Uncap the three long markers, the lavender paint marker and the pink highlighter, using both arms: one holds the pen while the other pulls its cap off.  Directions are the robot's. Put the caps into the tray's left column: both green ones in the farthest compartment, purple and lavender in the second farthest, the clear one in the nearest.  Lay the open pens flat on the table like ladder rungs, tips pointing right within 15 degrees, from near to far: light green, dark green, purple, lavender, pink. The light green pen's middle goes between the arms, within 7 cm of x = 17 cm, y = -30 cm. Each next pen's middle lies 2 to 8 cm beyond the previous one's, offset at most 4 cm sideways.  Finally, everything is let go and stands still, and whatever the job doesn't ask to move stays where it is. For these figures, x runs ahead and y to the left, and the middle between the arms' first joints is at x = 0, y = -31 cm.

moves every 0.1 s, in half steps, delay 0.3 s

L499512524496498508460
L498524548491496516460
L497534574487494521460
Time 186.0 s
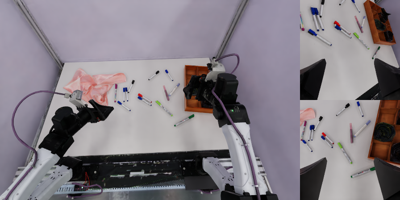C558 R549643357474544586596524517087 L449663343548527584576439476087

L494520592493492526476
L490486584507492520480
L488474588513492521491
L488472594513492521500
L488476592511492521500
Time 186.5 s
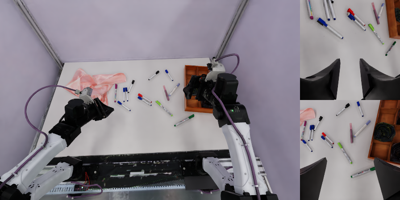C558 R549643357474544586596524517087 L450678351542549576584447488026

L485490597507490522500
L483494597507490524500
L486488595507490522500
L483494599505490524500
L483498599503490526500
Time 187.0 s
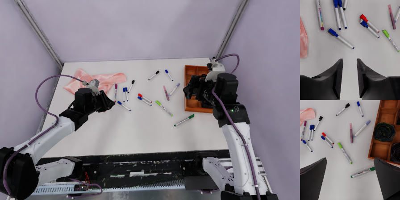C558 R549643357474544586596524517087 L449682363534556575590457492025

L482498595501490526500
L482512591497490530500
L478520587493490532500
L480518579493490530500
L481524567491490530500
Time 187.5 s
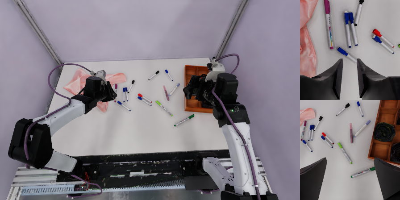C558 R549643357474544586596524517087 L449687380521564574596471497025

L482522551493492526500
L484518541495494524500
L486514535495494520500
L489502527499496516500
L493498522501496512500
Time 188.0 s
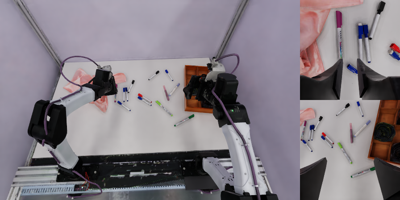C558 R549643357474544586596524517087 L447696392508572569599486504025

L495496518502498510500
L497498518502498510500
L497500518502498510500
L497502516502498510500
L499500516502498510500
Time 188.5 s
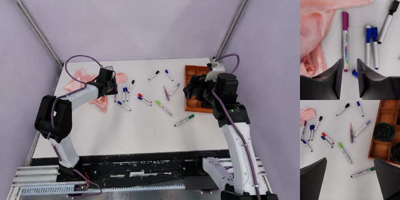C558 R549643357474544586596524517087 L445699394502574567599492506025

L499496518504498508500
L499488518504498506500
L497484516506498504500
L499480516506500504500
L499478516506500504500
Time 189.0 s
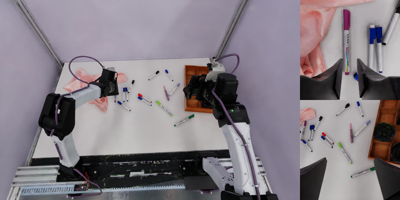C558 R549643357474544586596524517087 L445703394499576565600495507025

L499480516506500504500
L499478516506500504500
L499482514
L500490508
hold
hold
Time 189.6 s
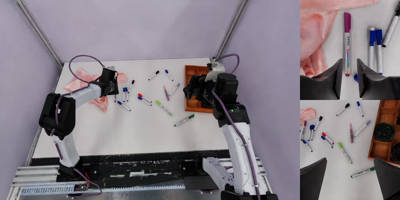C558 R549643357474544586596524517087 L445702396498575566600497507025

hold
hold
hold
hold
hold
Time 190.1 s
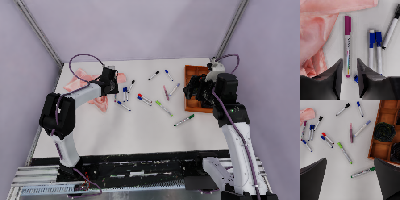C558 R549643357474544586596524517087 L445701396497575567600498507025

L500512502496500500500
L498526504492500502500
L496540502488500503500
L494550498486502503500
L492546492486502503500
L494538492490502502500
L496528494492502500500
L498524496494502500500
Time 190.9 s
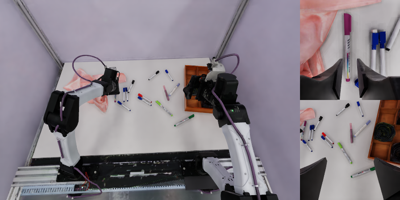C558 R549643357474544586596524517087 L445708397495578562600501506025

L498522496494502500500
L498520496
L498516498496500498500
L498512498
L498512498
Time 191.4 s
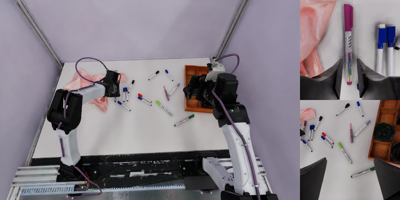C558 R549644357474544586596524517087 L445713396494581559600503506025

L498512498496500498500
R480514507499500512460 L498512498
R459530512497502524460 L498512498
R439544521496502536468 L498512494
R425540528500504544495 L498512494
R440516531506506538500 L498512494
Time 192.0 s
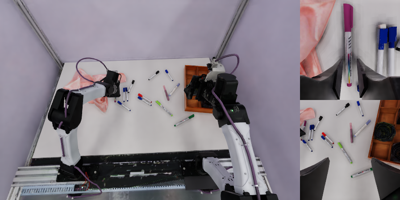C558 R548647357473545585595527516049 L445713396494581559600503506025

R440508535508508540500 L498512494
R438504539510510545500 L498512494
R446504536508508538500 L496512494
R440508535506508542500 L496510494496500500475
R438504537508510544500 L496510494496500500475
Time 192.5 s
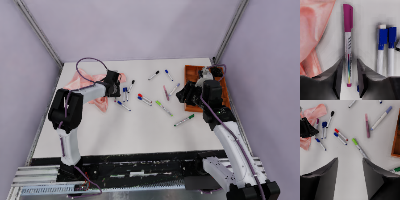C558 R537657359464544583588545514045 L445713396494581559600503506025

R430512539508510548500 L496492496500498500483
R428514537508510548500 L494474500504498500492
R432506539510510549500 L496452502510500496492
R434498539512510549500 L498428506514500495492
R440488537514510547500 L500400506520504491492
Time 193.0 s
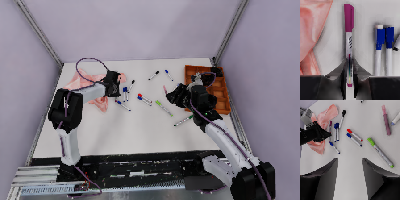C558 R525667362457540581576564509045 L446713396496581559600501505009

R446484536514510545500 L504370508529506485492
R456476532514508539500 L504358510533506486492
R455478530514508539500 L524366497529514479492
R453484530512508539500 L545384484523522477492
R461484522512506533500 L543418478517522481492
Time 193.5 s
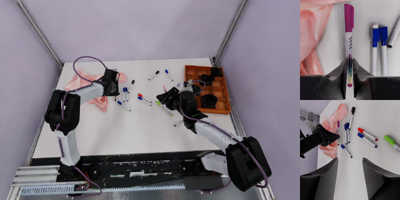C558 R514676367453533582561579504045 L446707396500579561600497503010

R463486522510506533500 L558434469513524481492
R465480524512508533500 L572442459511528478492
R463478524512506533500 L578442456511528478492
R459486528511506531500 L590436452513532477492
R460482534511506529500 L594430452515532473492
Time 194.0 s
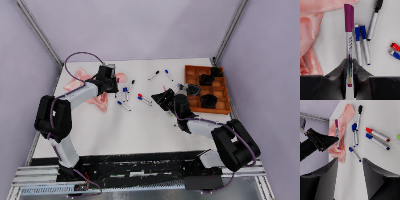C558 R507680370450525583548588502045 L450696393514575565599486495010

R462476538511506527500 L586430458515528473492
R464466544513504521500 L584430458515528473492
R466448548517504519500 L580432464515526473492
R468442547517502515500 L574434467515522475492
R472450539516502511500 L565436471515520475491
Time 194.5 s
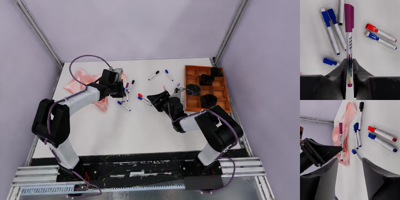C558 R501688373450523583538592498045 L464695383533574558595475479010

R479460529512502509500 L551438480515514479492
R483466521512502509500 L545438484515512481492
R485468517510502506500 L541438488515510483491
R487466515510502506500 L539440488515510483492
R487464513510500506500 L537438488515508483492
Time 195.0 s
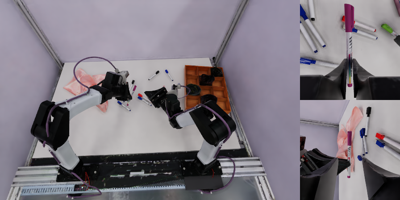C558 R498685379450518584535594500045 L473693377546572553589467468010

R487464513510500506500 L535440488515508483492
R487464513510500506500 L535440488515508483492
R489468512510500506500 L535440488517508485492
R494478506508500504500 L530442491517506485492
R498490502 L524442495517504487492
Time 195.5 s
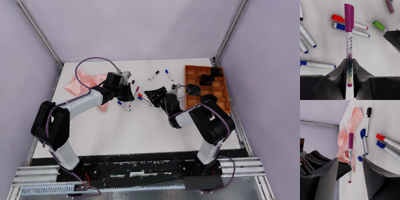C558 R497684379450517585534594501045 L477692375551570550586463465009

L520442499517504487492
L516442501517502489492
R500504500 L516444501517502489492
R500504500 L516444501517502489492
L514446501514502491492
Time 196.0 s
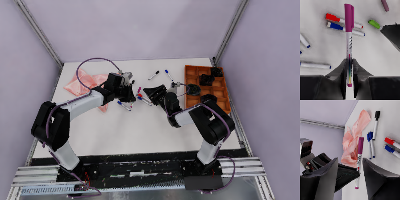C558 R496681381449512585532595505045 L479692374553569549584461463009

L512460503510502492492
L506484502504500496492
hold
L500510500
L498510500
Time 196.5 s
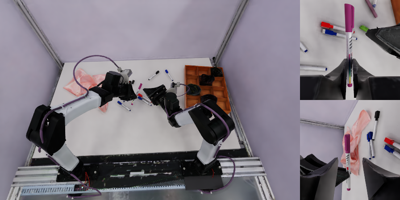C558 R496681381449513585532595505045 L481684374557562554582460459009

L498510500
L498510500
L498510500
L498510500
L498510500
L498510500
L498508500
L498506500
L500504498
hold
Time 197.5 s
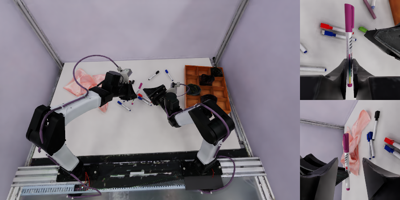C558 R496681381449513585532595505045 L481684374557562553582460459009

hold
R490502510
R481502521
R470500533
R466500538
R470504539
R474510537
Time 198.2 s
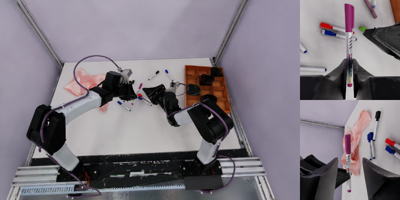C558 R494681382449512585531595505045 L481685374557563553582460460009

R480514535
R482516533
R489514522
R495512512
R502510502
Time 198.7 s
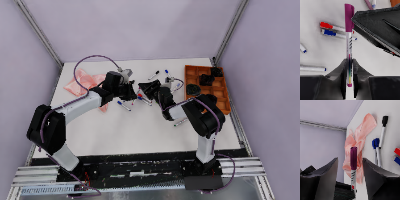C558 R488680390449511585531595507045 L481685374557563553582460460009

R502508498
R504508498498502496483
R504506496498502498483
R504504496500500498487
R502504496
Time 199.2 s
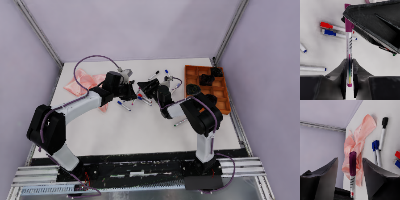C558 R487681392449512585531595506041 L481685374557563553582460460009

R502504496500500498472
R502504496500500498472
R502504496500500498483
R500498496502498500490
R500498496500498500490
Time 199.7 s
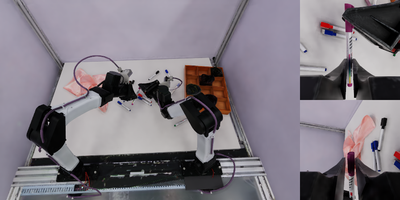C558 R488682392450513586532594505011 L481685374557563553582460460010

R500498496500498500490
R514488509504506502490 L495516484492502504492
R527480521508514502490 L492530468484504505492
R527478521508514502490 L492532468484504507492
R533470528510518504490 L488542455478506509492
R537464532512520507490 L486548447473506511492
R542460536512524507490 L485554441471508511492
R546456540514526509490 L483558435467508512492
R550452542514528509490 L483562431465508512492
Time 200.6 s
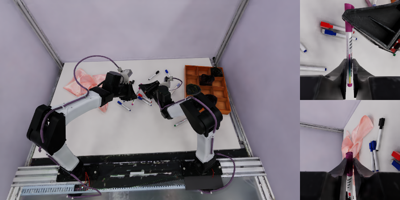C558 R488682392450513586533594505011 L481685374557563553582460460010

R554450547516530509490 L481564427463508512492
R558448549516532509490 L482568423461508514492
R558446549516532509490 L480568421461510514492
R562444551518534511490 L480572417459510514492
R566440553518536511490 L478574413457510516492
R556438547517530513490 L476570421461508516491
R535444532515518513490 L478546451473502513492
R521456521510512508490 L491520476488502505492
R515464517508508508490 L497510488494502502492
R515468517506508506490 L498508494
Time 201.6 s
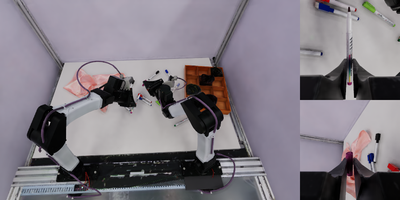C558 R494680397461509592533594505011 L479693364554574539583459463009

R515468515506508506490 L498506496
R515470515506508506490 L498506496
R513470515506506506490 L498506496
R508470510506504506490 L500506496
R504474506506502506490 L500504496
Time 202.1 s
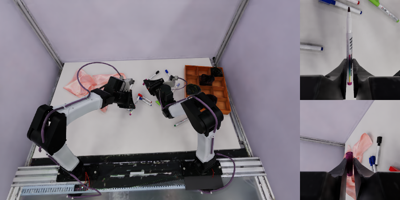C558 R495679397463507593533594506011 L479694362553576537584459464009

R498484502 L502502496
R498496500
R496504498
R496506498
R498508498
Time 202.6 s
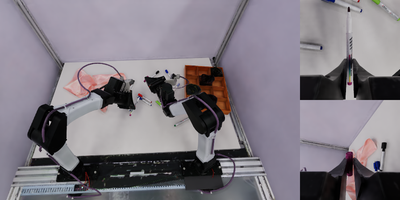C558 R497674399466503594529595508011 L479695361553577536584458464009

R498508498
R498506498
R498506498
R498506498
R498506498
R498506500
R528512507493496488490 L500504490506514502492
R555518515485492475490 L503506480512528507492
R553518515485494475490 L505506480512528505492
R565518515483490469490 L505502480516534507492
R558522511482484467490 L509498478518538505492
R548530506480480465490 L509496480518538505492
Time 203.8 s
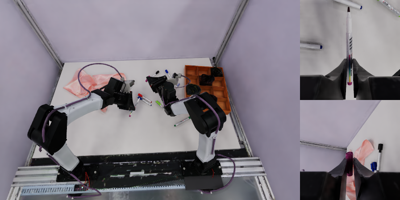C558 R504675402467508594534594504011 L478697360554577533582461458009

R562532509478480463490 L509498474518542507492
R568534509476480461490 L507498472520544507492
R554532503478480465490 L507496474518540507492
R560532503476480463490 L505498472518542507492
R562536499476478461490 L505496472520544507492
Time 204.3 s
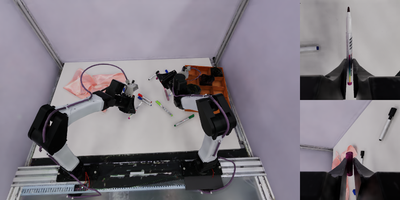C558 R515676406466520592547588499011 L479698356557577528574467441009

R552532496478480467490 L505494476518538505492
R562532499478480465490 L507496472518542505492
R566538499474480463490 L507494470520544505492
R554538497476480467490 L507492474518538503492
R564546501474482467490 L505494472518542505492
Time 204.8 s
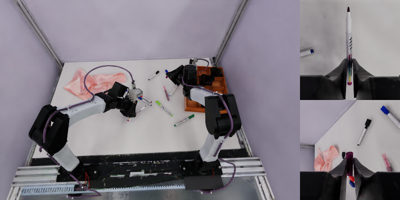C558 R529678411466535587563577493011 L480700352558578521560476424009

R568566497468480464490 L505492472520544505492
R558574493465482468490 L505488478518538503492
R566570495466482466490 L505490476518540503492
R570564493466480464490 L503492476518542505492
R560556495467480468490 L503494478516540505492
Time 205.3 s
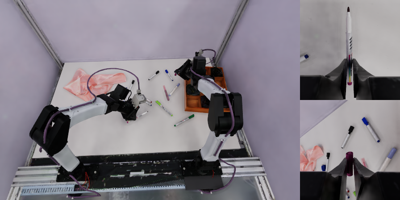C558 R542677415470547583577564492011 L481702347559580514542485411009

R570558495468482466490 L503502474516538505492
R575564489464482466490 L501510474514534503492
R569564489465482468490 L501514476512530503492
R571576489463484468490 L497528478512528501492
R571588485460486466490 L499536486514528499492
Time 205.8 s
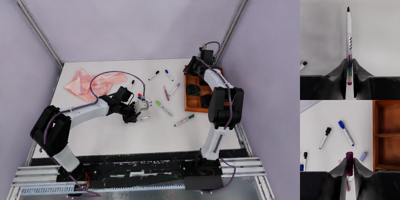C558 R556681419476561575588547491011 L482704344558581508522494403009

R553604482459488472490 L500540492510522498492
R535614480459490480490 L508536500508516496492
R517620471461492488490 L516520507508510494492
R509618472462492492490 L516508507506508492492
R507608478468494493490 L512502505506506494492
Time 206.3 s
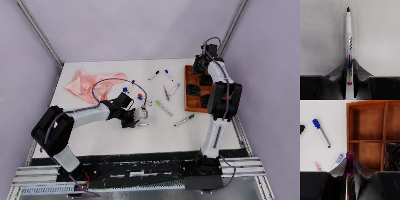C558 R567688423483574565595529492011 L479712339555583503509497400009

R505598482470494493490 L508502500504506496492
R503572482476496495490 L508502500
R503550480482496497490 L506502498
R501532478486496497490 L506502498
R499524480488496499490 L504502498
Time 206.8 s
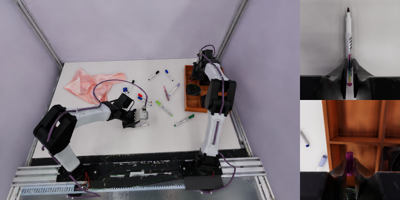C558 R570706423486584552597523490011 L480713340556582504506500400009

R499524480488496499516 L502502498498500498518
R499524480488498499516 L500502498498500500518
R499522482490498500515 L500502498498500500516
R499520486492498500500
R500516492494498500500
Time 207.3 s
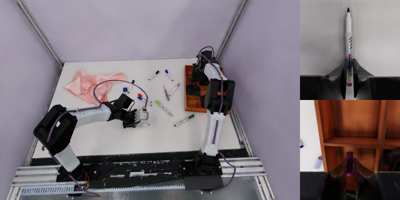C558 R570707422486585551597522490018 L481713340558582504505501400017

R500510494
R500504498
R500470504506500500500 L500482502502498498500
R500442508514500499500 L502466504506498496500
R500404510522500499500 L506440508512498491500
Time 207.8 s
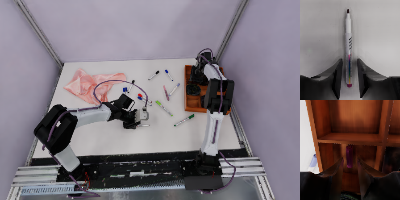C558 R570711420485587546597522490026 L481713340558581503504501400026

R499368512528500497500 L507414512519498485500
R501338514536502496500 L511396517523498481500
R499326512538500496500 L511392517525498479500
R502354508532502498500 L508424510517498487500
R502390504524502499500 L504452506510498492500
